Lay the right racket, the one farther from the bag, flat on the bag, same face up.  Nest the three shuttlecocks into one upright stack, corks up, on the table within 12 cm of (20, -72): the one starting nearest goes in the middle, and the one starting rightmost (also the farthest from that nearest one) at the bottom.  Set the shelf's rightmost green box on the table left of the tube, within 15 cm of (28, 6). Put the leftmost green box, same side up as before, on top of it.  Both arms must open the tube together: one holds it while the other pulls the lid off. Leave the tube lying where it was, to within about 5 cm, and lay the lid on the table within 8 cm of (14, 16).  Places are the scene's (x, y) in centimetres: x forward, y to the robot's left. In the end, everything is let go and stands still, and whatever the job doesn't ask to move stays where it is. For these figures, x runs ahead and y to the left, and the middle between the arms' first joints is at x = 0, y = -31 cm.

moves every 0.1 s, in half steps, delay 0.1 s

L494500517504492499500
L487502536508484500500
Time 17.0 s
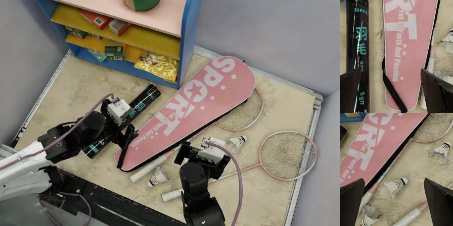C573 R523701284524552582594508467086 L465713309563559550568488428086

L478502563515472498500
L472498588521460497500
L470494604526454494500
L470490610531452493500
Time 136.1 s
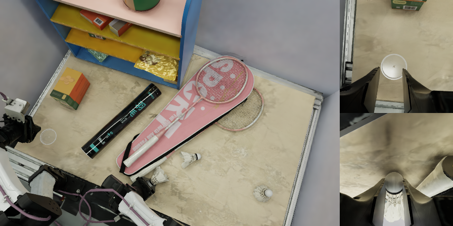C573 R480760259522596515437502578022 L374731314521571567596500471032

R505362497515512508490
R523348508524520510490
R544354515533528510490
R566396523535536509490
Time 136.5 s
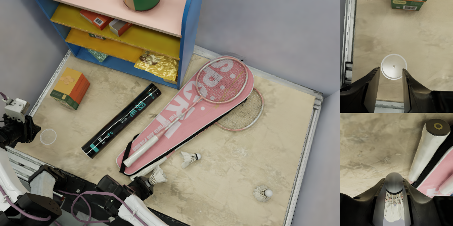C573 R479743259516596522443491582022 L374731314521571567596500471032

R579428530537540507490
R583450537541544508490
R583462537543544509490
R573466537547544512490
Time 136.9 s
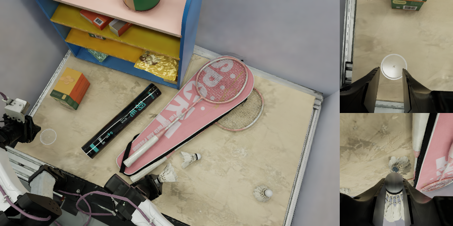C573 R490736262519593531459478589022 L374731314521571567596500471032

R565464539549544516490
R563462538551544517490
R563462538553544517490
R563462538553544517490
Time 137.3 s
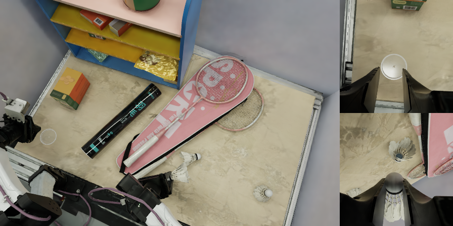C573 R499734266522587544478461589022 L374731314521571567596500471032

R563464536553546517490
R565462535556546516490
R566462533556546516490
R567462529556546516490
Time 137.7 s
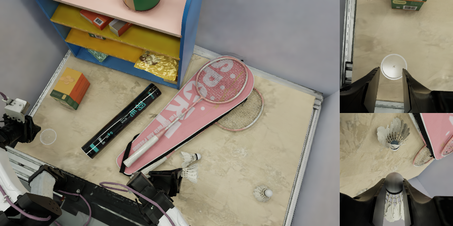C573 R508732269527579555498444583022 L374731314521571567596500471032

R567460527558546516490
R568460525558546516490
R570460524558546516490
R571460522558548516490
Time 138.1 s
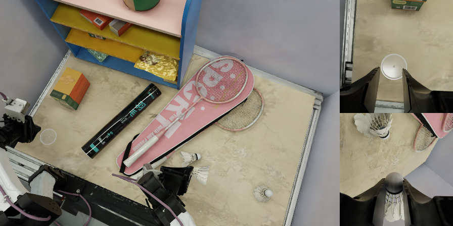C573 R517730271534570563517429569022 L374731314521571567596500471032

R571458520558548515490
R570458515558548515490
R571458514560548515490
R574458510560548515490
